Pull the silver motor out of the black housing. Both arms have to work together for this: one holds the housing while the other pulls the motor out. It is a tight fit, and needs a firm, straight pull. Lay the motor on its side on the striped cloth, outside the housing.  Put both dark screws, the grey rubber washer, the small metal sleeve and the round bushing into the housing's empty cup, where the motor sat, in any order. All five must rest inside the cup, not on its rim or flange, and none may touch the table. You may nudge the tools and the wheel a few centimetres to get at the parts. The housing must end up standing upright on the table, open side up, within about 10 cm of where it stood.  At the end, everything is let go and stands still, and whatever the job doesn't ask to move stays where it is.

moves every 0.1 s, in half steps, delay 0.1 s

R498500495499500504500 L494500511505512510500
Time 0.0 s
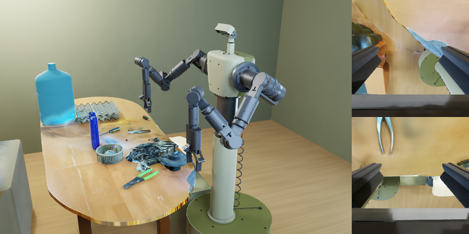C520 R451691788502600502466499594079e481653824 L522692586503600501459500591079e567657585

R498504489499500504500 L487502525510524520500
R497506486498500506500 L488504528511526523500
R496506488498502506500e499494521 L488504528511528523500e491544578
R498506489498502506500e497488526 L489504530512528521500e429544685
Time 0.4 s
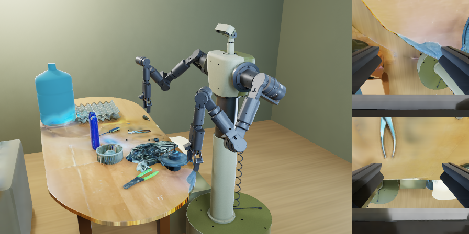C520 R450691786498600501465498594079e481653825 L519692589489599506475491596079e569660589

R498506489498498506500 L487506542515522522500e423512685
R496504488498500506500 L486506540515524524500e442486638
R496504488496500505500 L485504535515522524500
R497504486496500505500e500492517 L484500533513524524500
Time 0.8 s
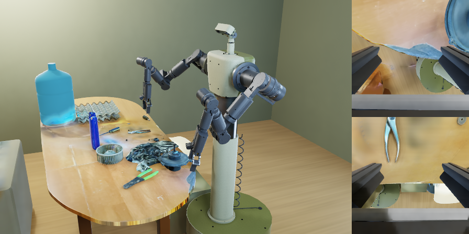C520 R449691783493600499466499594079e481652828 L518694595475595519498480598079e558664619

R496504488498502506500e497488520 L482498532513526524500
R499508491500500506500 L483500530513526524500e504502501
R496506488498500506500 L484500528511526523500
R497504486496500505500 L484498528510528525500
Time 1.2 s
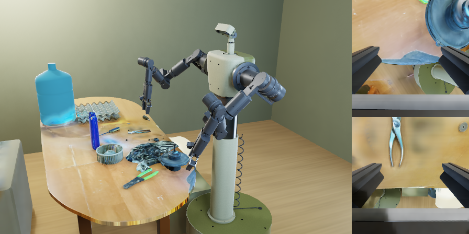C520 R447691780487599497465499594079e481651830 L515694601462586534522473594079e556662625

R497504486498500506500e500494513 L484500528510528525500
R496506488498500506500e499492515 L484500528510528525500
R497506490498500506500 L485498529512528526500
R498506489498502506500 L485498529513528524500
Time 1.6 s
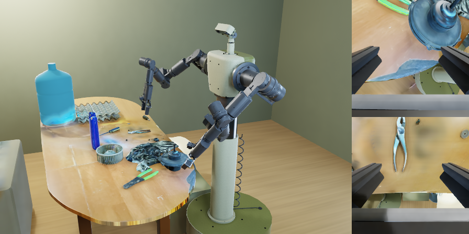C520 R446691777482598494465499594079e481650831 L512694606455575548546473585079e559664623

R497506486498500506500 L485498529511528523500e525518477
R497504486498500506500 L485500529510528525500e530522477
R496504488498502506500e501496509 L487500529512528526500
R496506488496500505500e500494513 L487498529513526524500
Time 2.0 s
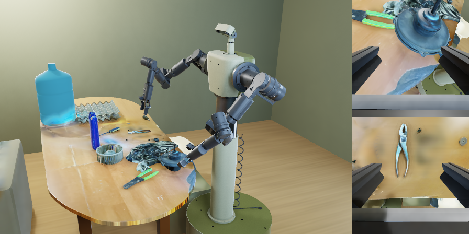C520 R445691774478597493466499594079e482651831 L510694610454565561564476573079e562667619

R498508489498500506500 L487498529510526525500
R496506488498502506500 L488498528510528525500e528514470
R497504486498500506500 L488498528513528524500e529512461
R497492490 L490492522510520519500
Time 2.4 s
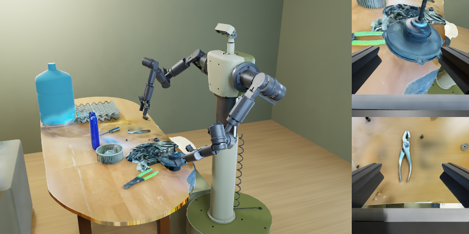C520 R443691772473596491466499594079e482650833 L507694615457551575581485557079e566669614

R500482494e488480504 L494486517507512511500
R501482496497500501500e487478508 L495484513503510510500
R499482496 L493484513504510508500
R499484496 L493486513504510508500e509502482
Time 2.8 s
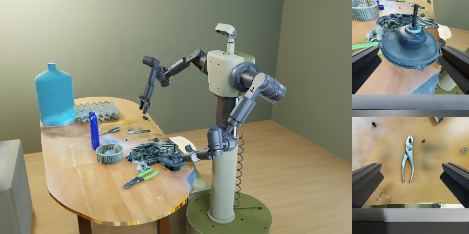C520 R443687770471595490465500594079e480647833 L506693618460545580587489549079e568669610

R501486496499502502500 L494488511504508508500e512504483
R501492498 L497490509504506506500
R501494498e493482508 L497490509504506506500
R501492498e490478509 L497490509504506506500
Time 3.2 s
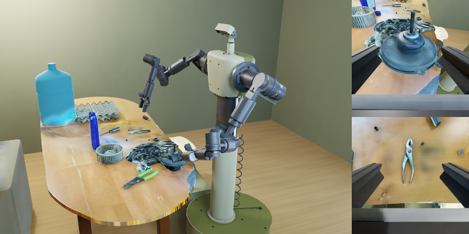C520 R443684770470595489466500594079e479646832 L506691619463542583589492544079e569669608

R501490498 L497490509502506505500
R501492496 L497490509502506505500
R501496496499500502500 L497492509502506505500e508502490
R503496499e497490509 L497492509502504505500e510504489
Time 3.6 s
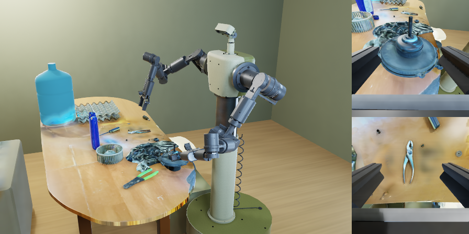C520 R442681769469595489466499594079e477642833 L505689620464540585591495541079e568668606

R502498501e494486511 L497494508503504503500
R500498500 L497494508
R501498498 L497492508501504503500
R503498499 L497492508502504505500
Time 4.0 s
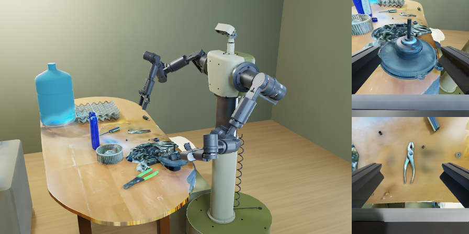C520 R442679769468594489465499594079e476640833 L505689620465538586592495539079e570668605

R503500499 L495494507
R501500498e498486512 L497496508
Re497484514 L497494508501504503500
R500500500 L498494506e506500489
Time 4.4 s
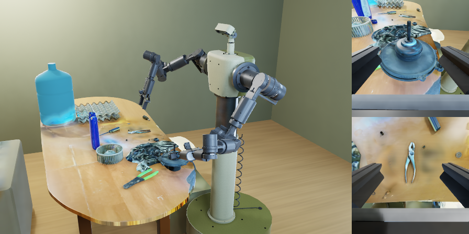C520 R442678768469594489465500594079e475638834 L505688621466537586592497538079e569668604

R502500501 L497494508503504503500e508502490
R503500499 L497494508
R501500498499500502500 L497494508
R501500498e498488512 L498496506501504503500
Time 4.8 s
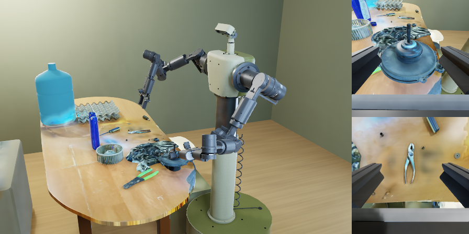C520 R442677768468594489465499594079e475636834 L505687621467536587593498536079e570668603

R503500499e496484511 L498494506
R500500500 L497494508503502503500
R501500498 L497494508
L498496506
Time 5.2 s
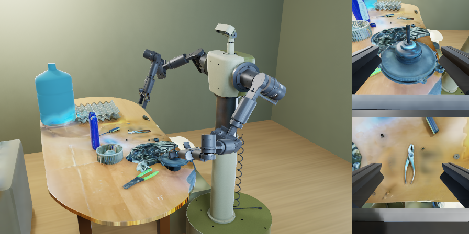C520 R442676768467594489465499594079e474634836 L505687621468536588594499535079e570668603

R503504499 L498496506
R502506501 L498496506
R502506501 L498498506
R503504499
R503504499
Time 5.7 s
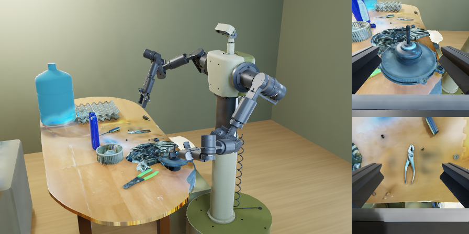C520 R442676768467594488465499594079e474634836 L505687621468535588594499535079e570668603

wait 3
L497506508
L492514516
L491518520
L493518521
L493516519
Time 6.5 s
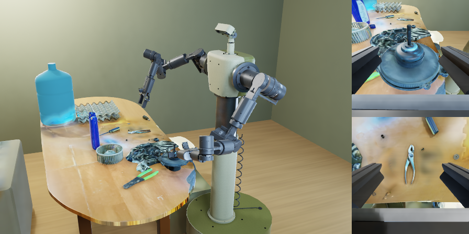C520 R442676768467594488466499594079e474634836 L503689625467535588594500535079e570669605

L491516518
L491518518
L491518518
L491518520
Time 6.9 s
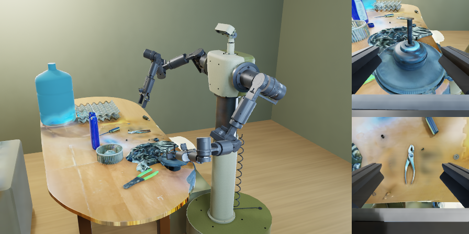C520 R442676768467594488466499594079e474634836 L501693629467535588594500535079e570670608

L493518521
L493516519
L491516518
L493514521
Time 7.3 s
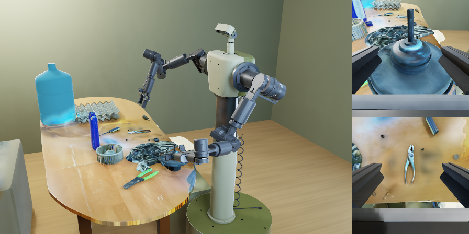C520 R442676768467594488466499594079e474634836 L499696633467535588594500535079e570671611

L492510523
L492510523
L493508521
L497506514
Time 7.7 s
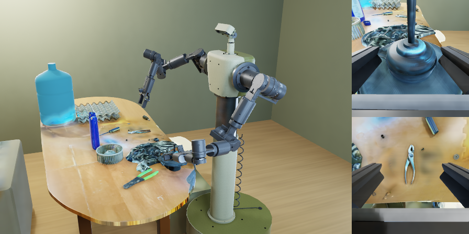C520 R442676768467594488466499594079e474634836 L497698637468534588594500535079e570672613

L501502504500502500460e509504493
L500500500500502500460e508504490
L500500500500500500460
L500502500500498500460
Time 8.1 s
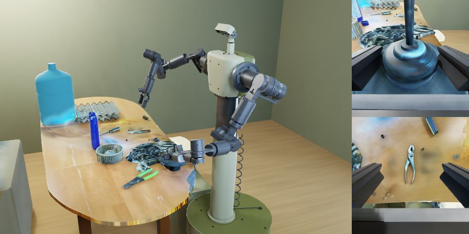C520 R442676768467594488466499594079e474634836 L497699639469535588594500533073e571672614

L500502500500500500460
L500492500
L500484500
L499472502
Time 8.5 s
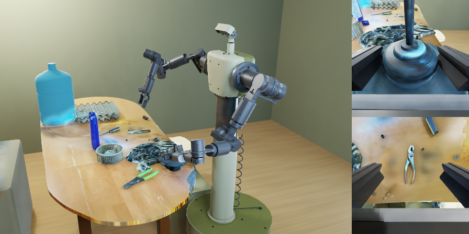C520 R442676768467594488466499594079e474634836 L497699638469536588594499534073e571672614

L500464500
L500462500
L499462502
L497476501e505502493
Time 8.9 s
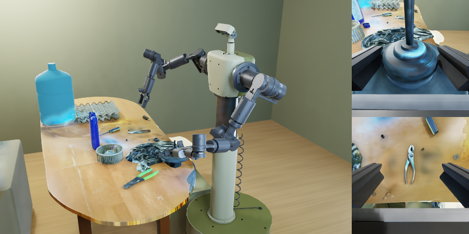C520 R442676768467594488466499594079e474634836 L498692638469536588594498534073e570672614

L497492501e510504491
hold
hold
R496502494e500502500
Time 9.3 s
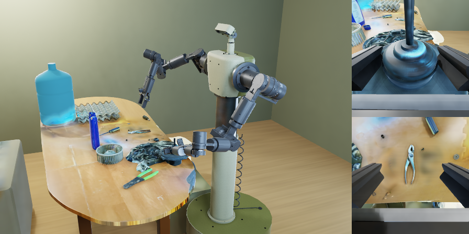C520 R442676768467594488466499594079e474634835 L497690639469536588594499534073e570672613

R489508477497500503500e500504494
R481512453491500507500e500510487
R472518430487500512500e501514479
R467522409486498516500e500516470
